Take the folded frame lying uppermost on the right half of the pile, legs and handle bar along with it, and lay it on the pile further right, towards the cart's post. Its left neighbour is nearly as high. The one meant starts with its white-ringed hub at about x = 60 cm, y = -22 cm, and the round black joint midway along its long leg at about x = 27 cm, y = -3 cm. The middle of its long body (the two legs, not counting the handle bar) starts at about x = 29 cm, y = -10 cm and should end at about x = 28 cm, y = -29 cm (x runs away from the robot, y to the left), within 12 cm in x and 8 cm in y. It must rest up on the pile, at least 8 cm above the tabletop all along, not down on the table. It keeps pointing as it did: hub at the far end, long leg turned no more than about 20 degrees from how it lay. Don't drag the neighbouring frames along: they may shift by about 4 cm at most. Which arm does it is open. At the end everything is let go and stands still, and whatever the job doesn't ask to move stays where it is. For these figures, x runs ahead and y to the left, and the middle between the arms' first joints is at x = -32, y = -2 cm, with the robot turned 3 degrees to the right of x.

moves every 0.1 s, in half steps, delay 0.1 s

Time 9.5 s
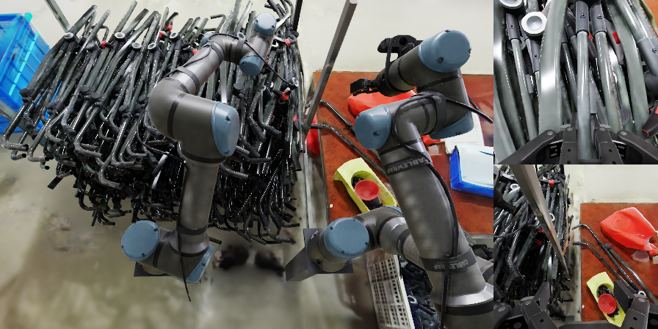C562 R596659394501587549600499500087 L517724481496596528593514465020

L499480502
L500486500
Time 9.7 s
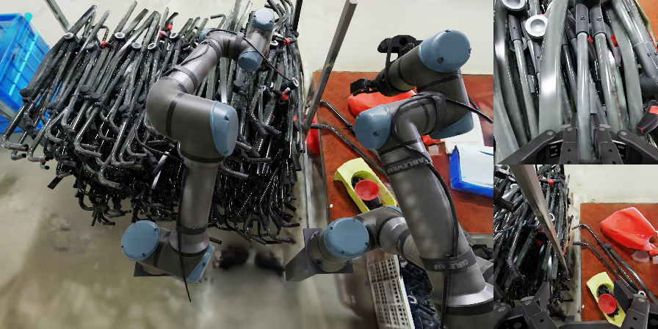C562 R596659394501587549600499500087 L517722482498596528593512466020

L499492502
L500494500
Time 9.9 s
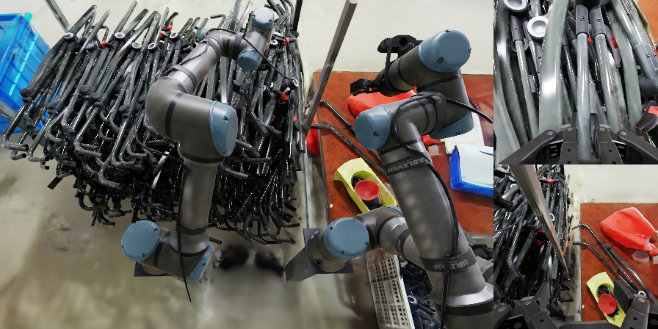C562 R596659394501587549600499500087 L517721482498596528593512466020

L500494500
L500494500
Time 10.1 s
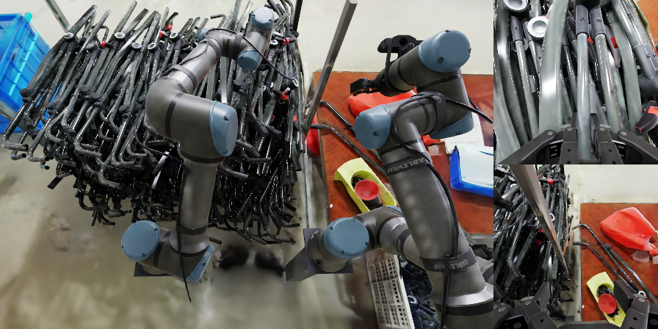C562 R596659394501587549600499500087 L517721482498596528593512466020

hold
hold
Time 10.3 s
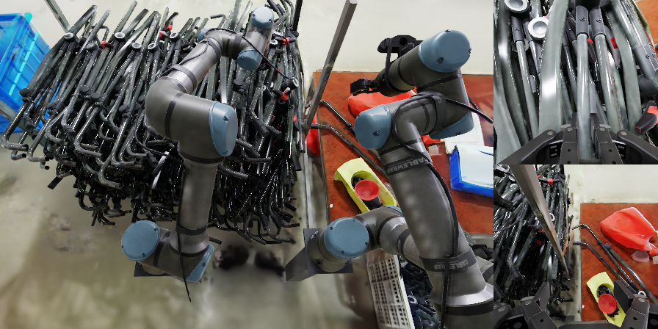C562 R596659394501587549600499500087 L517721482498596528593512466020

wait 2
L509496502
L516494503501498498490
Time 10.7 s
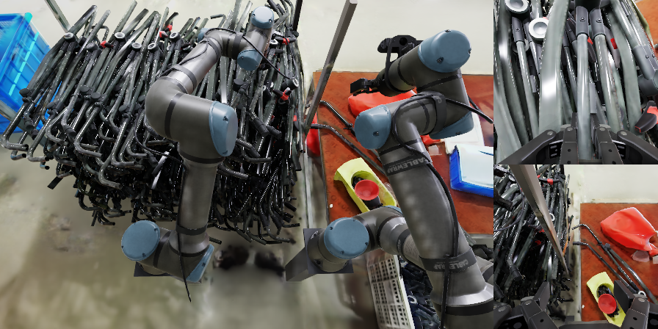C562 R596659394501587549600499500087 L517720482498596528593512466020

L539486509505492494490
L555486511505488491490
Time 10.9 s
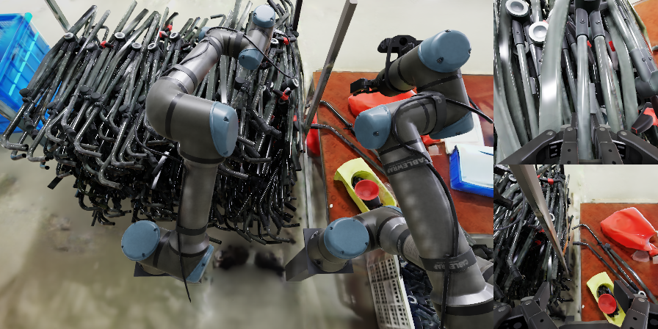C562 R596659394501587549600499500087 L519719482499596529594511468020

L585484522507484488490
L598490528506482487490
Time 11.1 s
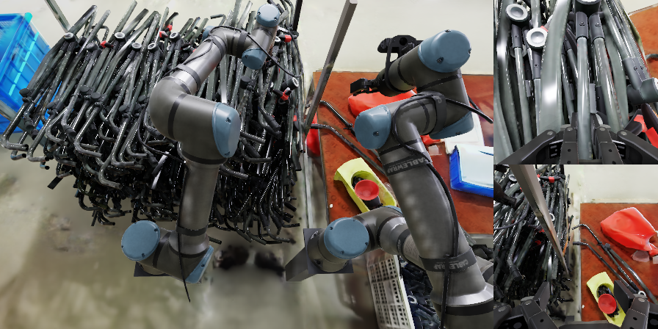C562 R596659394501587549600499500087 L526717484501595532596508473020

L609502534507482488490
L608508536506482489490
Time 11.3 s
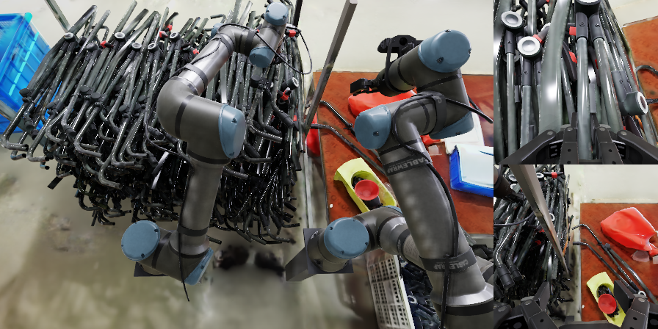C562 R596659394501587549600499500087 L536716487503594534598504479020

L600522535506482492490
L593530534505482491490
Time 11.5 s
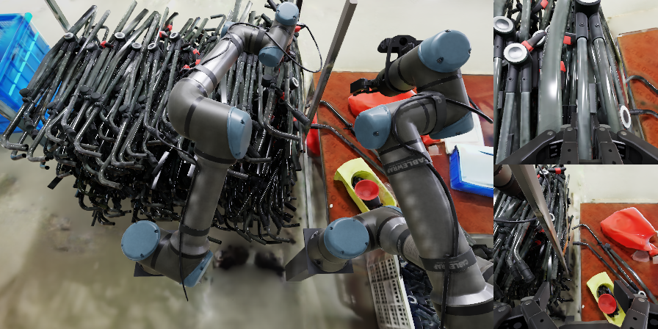C562 R596659394501587549600499500087 L543716489504593536598503483020

L559556522503490493490
L533574514501496496490
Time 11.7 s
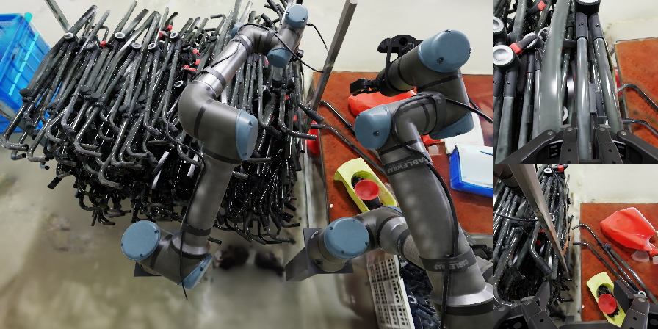C562 R596659394501587549600499500087 L551719493504592538599500488020

L507578503500500497490
L505564504498500496490
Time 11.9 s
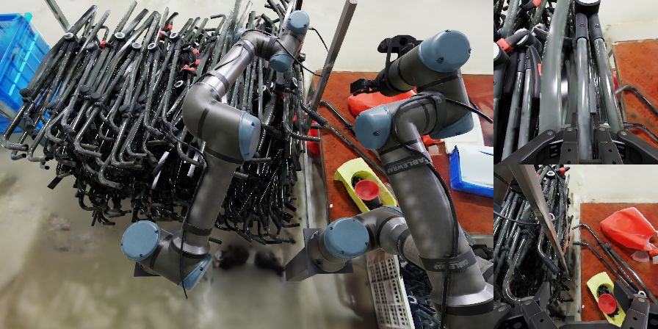C562 R596659394501587549600499500087 L553725494506592538599499489020

L501552498498500493490
L499544502498500490490
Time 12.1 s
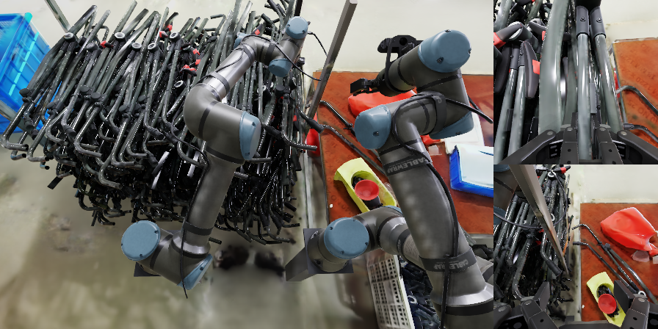C562 R596659394501587549600499500087 L554730494507592538599497489020

L498536499498500490490
L500526500499500492490
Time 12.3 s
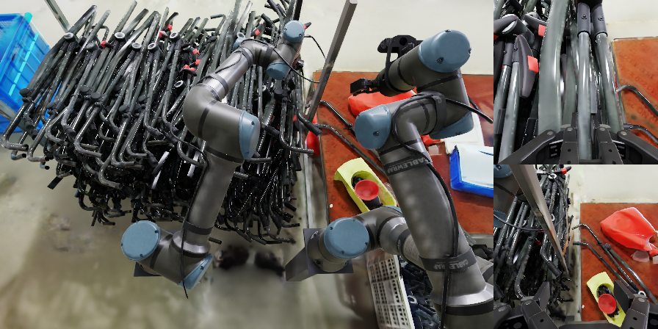C562 R596659394501587549600499500087 L554734494510592538599494489020

L500512500
L500506500
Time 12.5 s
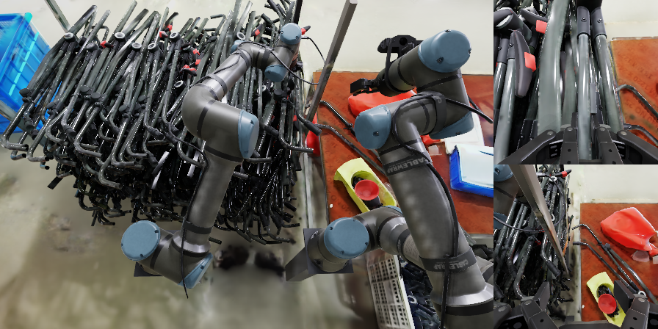C562 R596659394501587549600499500087 L554736494512592538599492489020

hold
hold
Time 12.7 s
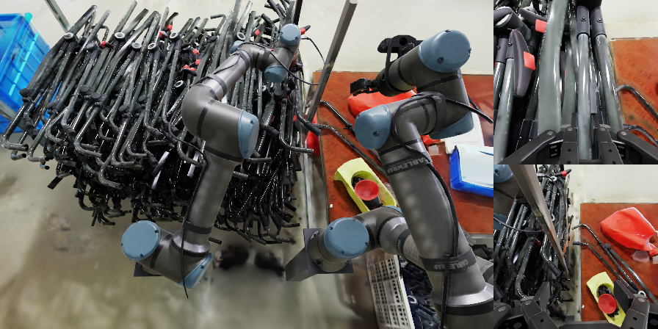C562 R596659394501587549600499500087 L554737494512592538599491489020

hold
L500500500497500500514
L500500500499500502509
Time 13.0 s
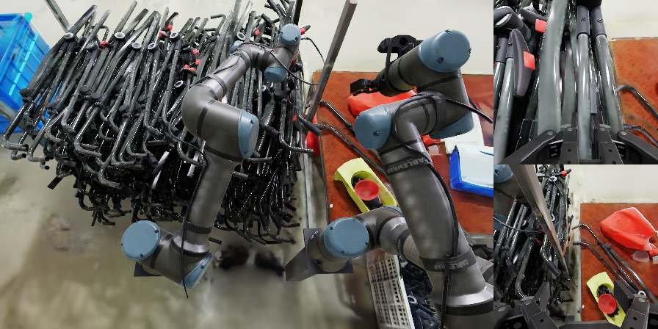C562 R596659394501587549600499500087 L554737494512592537599491489020

L499500502500500500509
L498506499
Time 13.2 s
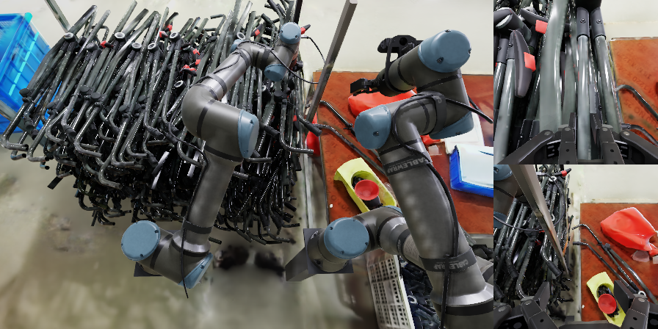C562 R596659394501587549600499500087 L554736494512592537599491489027

L499494494
L498480493
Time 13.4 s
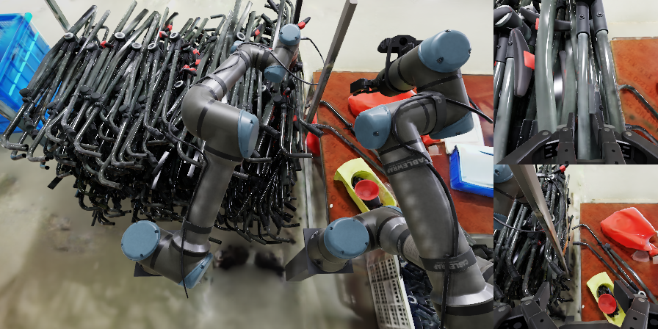C562 R596659394501587549600499500087 L554737494512592537599491489028

L495458483
L493442477
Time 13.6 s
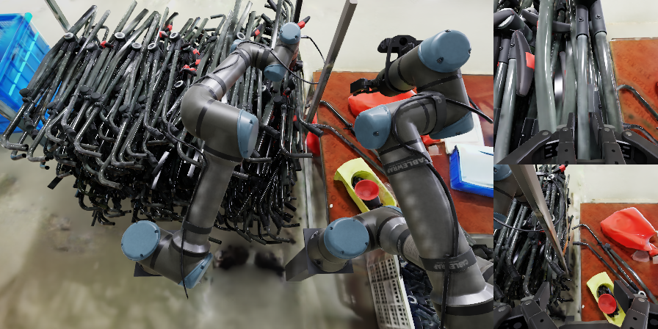C562 R596659394501587549600499500087 L553734493512592537599491489028

L487424471
L481420472
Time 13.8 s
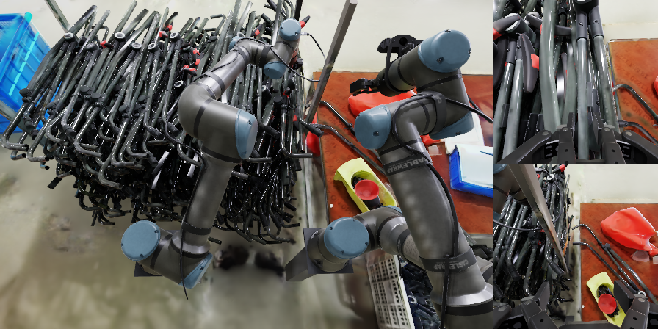C562 R596659394501587549600499500087 L553729491512592537599491489028

L466412472
L453406472
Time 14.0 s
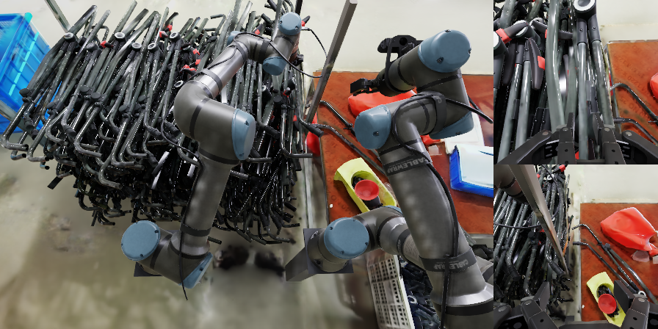C562 R596659394501587549600499500087 L550719488512592537599491489028

L452414477
L457426480
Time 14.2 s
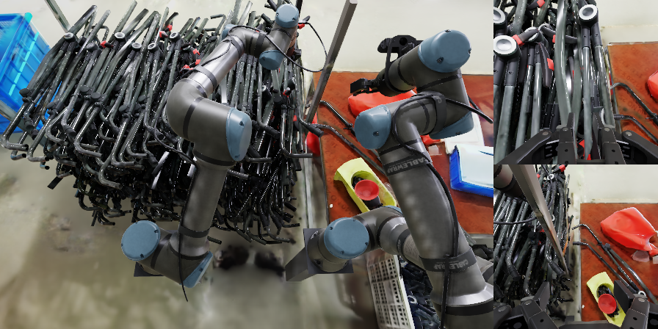C562 R596659394501587549600499500087 L546712486512592537599491489028

L470452489
L479468491
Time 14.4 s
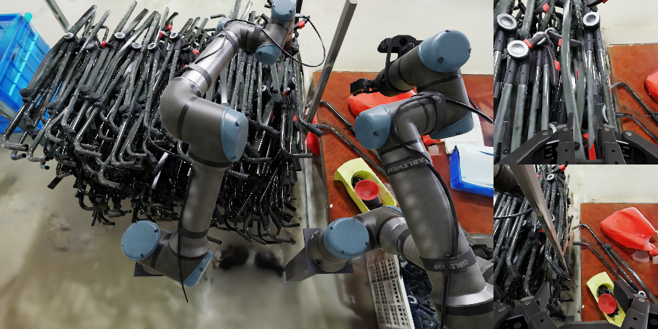C562 R596659394501587549600499500087 L542705484512592538599491489028

L493488497
L497496497
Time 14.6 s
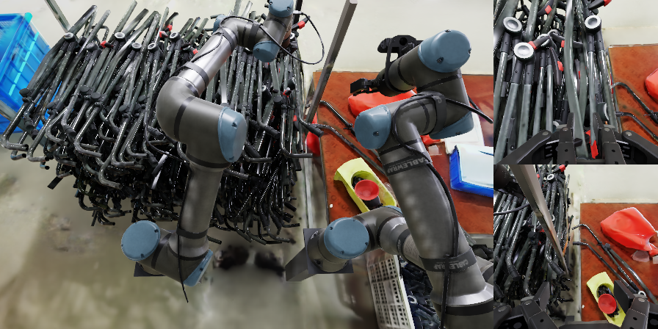C562 R596659394501587549600499500087 L541703484512592538599491489028

hold
hold
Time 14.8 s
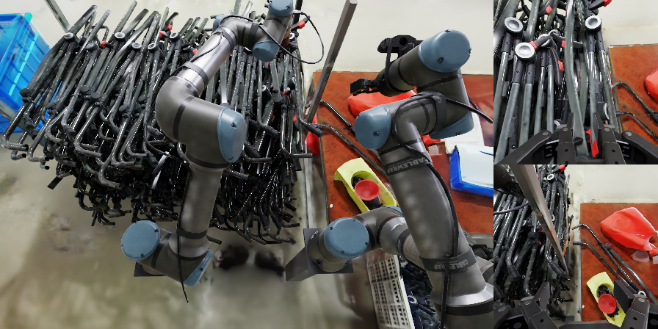C562 R596659394501587549600499500087 L541703484512592537599491489028

hold
hold
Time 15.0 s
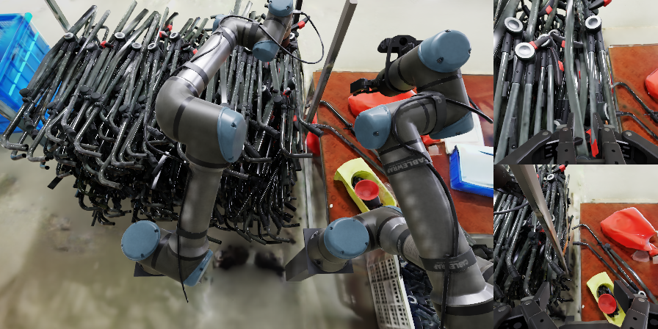C562 R596659394501587549600499500087 L541703484512592537599491489028

hold
hold
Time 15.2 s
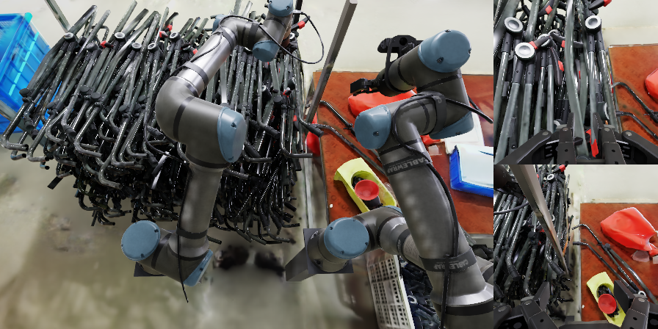C562 R596659394501587549600499500087 L541703484512592537599491489028

hold
hold
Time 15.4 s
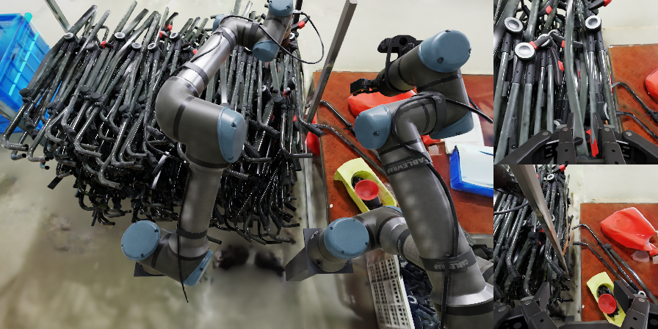C562 R596659394501587549600499500087 L541703484512592537599491489028

hold
hold
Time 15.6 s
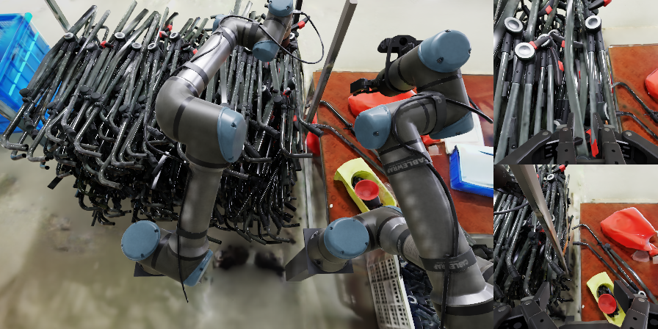C562 R596659394501587549600499500087 L541703484512592537599491489028

hold
hold
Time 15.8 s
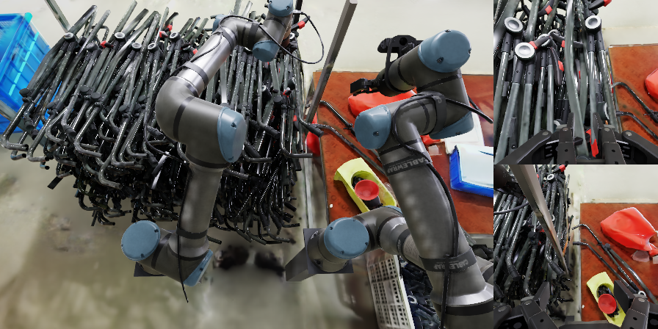C562 R596659394501587549600499500087 L541703484512592537599491489028

done
